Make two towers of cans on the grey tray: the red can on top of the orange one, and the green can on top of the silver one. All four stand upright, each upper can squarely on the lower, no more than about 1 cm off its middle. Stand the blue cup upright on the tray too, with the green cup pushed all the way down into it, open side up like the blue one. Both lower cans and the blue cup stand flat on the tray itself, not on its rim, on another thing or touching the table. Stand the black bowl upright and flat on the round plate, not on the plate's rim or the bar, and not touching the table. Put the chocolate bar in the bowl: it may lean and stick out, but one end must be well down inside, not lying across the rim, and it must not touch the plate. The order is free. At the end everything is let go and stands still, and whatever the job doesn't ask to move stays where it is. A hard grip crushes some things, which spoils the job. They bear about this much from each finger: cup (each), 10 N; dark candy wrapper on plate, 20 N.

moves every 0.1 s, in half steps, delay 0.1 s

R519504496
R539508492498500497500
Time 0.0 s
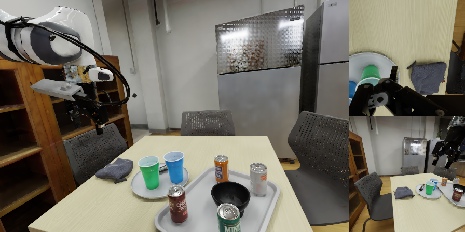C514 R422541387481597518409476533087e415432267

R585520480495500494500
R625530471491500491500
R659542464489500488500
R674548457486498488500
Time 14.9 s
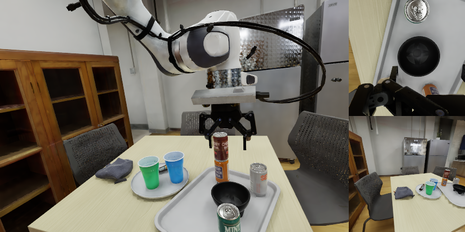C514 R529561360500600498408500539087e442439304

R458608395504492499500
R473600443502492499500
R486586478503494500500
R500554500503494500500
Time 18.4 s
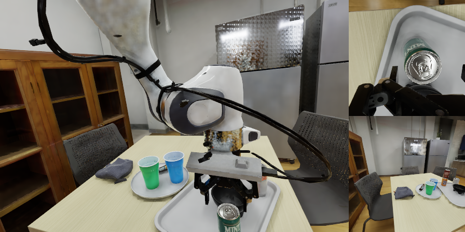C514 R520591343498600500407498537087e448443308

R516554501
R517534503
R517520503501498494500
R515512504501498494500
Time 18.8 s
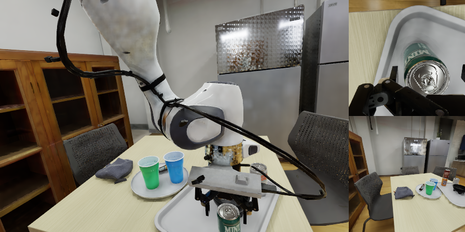C514 R520598343497600499407498537087e452446312

R514510502503498493500
R512510503501498494460
R511510502502498496460
R507510500500498497460
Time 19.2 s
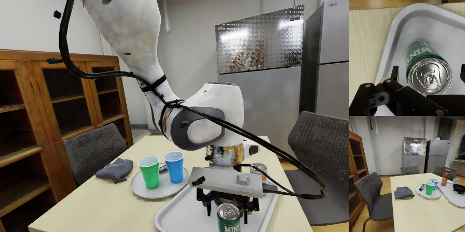C514 R521599344499600499407499536080e452447312

R506508498500500497460
R504504499500500497460
R501502502500500500460
R501502502500500500460
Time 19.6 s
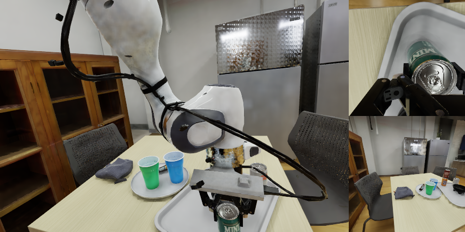C514 R522599343500600500407500536059e453447313

R501502502500500500460
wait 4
R501482502
R500462500
R502416503
R502370503
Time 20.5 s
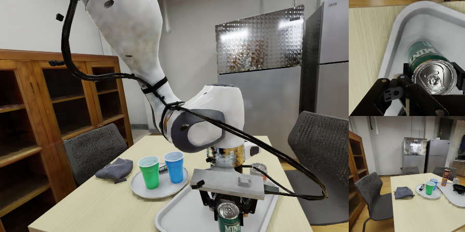C514 R523599344500600500407500536059e452447312

R505324514
R505296521
R518296541
R530308555
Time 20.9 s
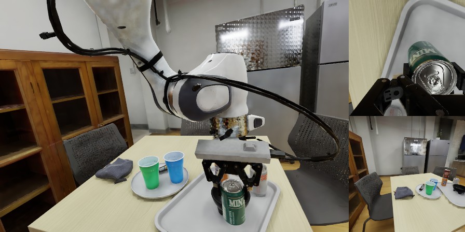C514 R527580348501600501406500534059e446441306

R552348576
R573384593494504502490
R589428609491504501490
R601464622491504501490
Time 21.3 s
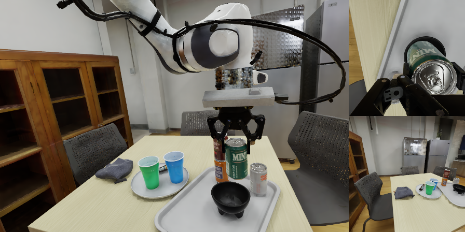C514 R535558361501600504406500534059e444440304

R609492633491506504490
R615506639491506504490
R613514628491506504490
R609514616492506503490
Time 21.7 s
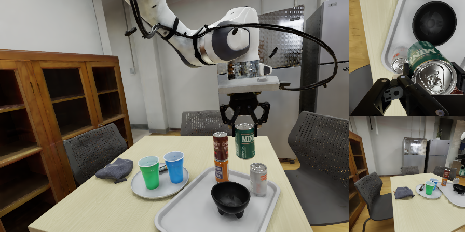C514 R551557383501600503406500533059e454452318

R586516584494506502490
R566514556494506502490
R540500528494506502490
R523484511494508502490
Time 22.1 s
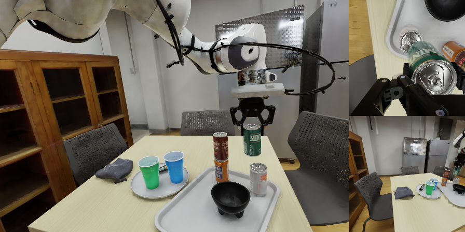C514 R560563394501600502406500533059e463466327

R511470502496508501490
R503462498497508502490
R500462493497506502490
R499464491497506502490
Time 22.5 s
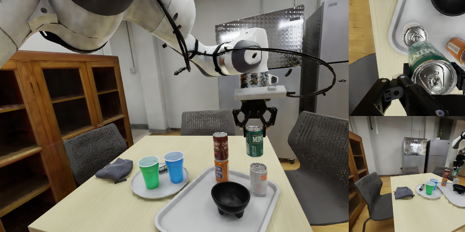C514 R563564396500600501406500534059e466470329

R499472491497506502490
R496482491
R496490491
R497496492
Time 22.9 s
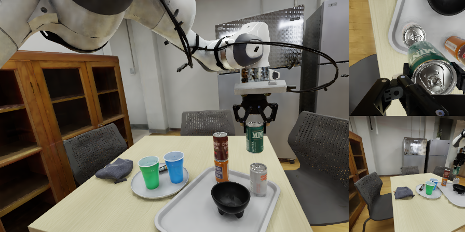C514 R563561396499600501407499536059e466470329

R497498492
R498496494
R498496494
R498498494
R496498495
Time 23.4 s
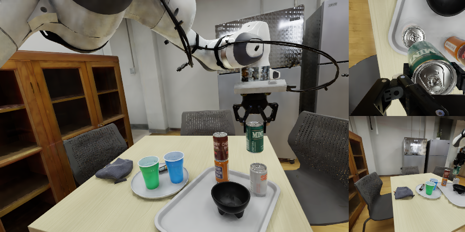C514 R563561396499600501407499536059e466470329

R496500495
R495502496
R496502498
hold
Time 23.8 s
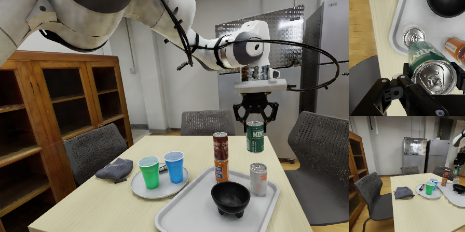C514 R563561395499600500407499536059e466469328

hold
hold
hold
hold
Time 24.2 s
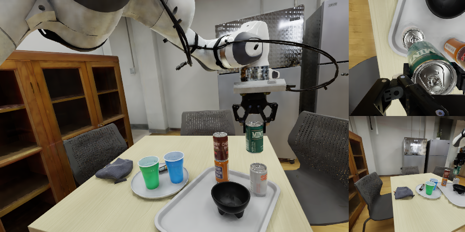C514 R562561395499600500407499536059e465469328

R505510486
R509522471
R509536469
R512548472
R508548484
